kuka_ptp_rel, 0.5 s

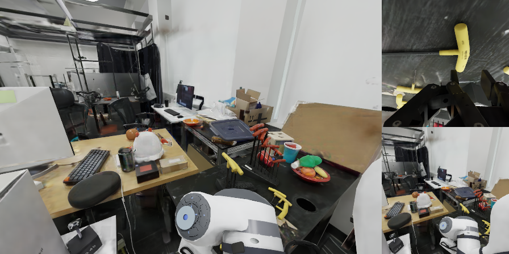R joints 76 75 -40 -100 19 142 113, 500 225 68, 13 -57 -81, 98 22 1, 35. Camera 329 530 569, 71 -61 -36, -65 -76 1

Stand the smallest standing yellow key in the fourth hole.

PTP_REL {A1 -0.02, A2 0.22, A3 0.06, A4 0.19, A5 -0.21, A6 -0.05, A7 0.40}
GRIP(35.1)
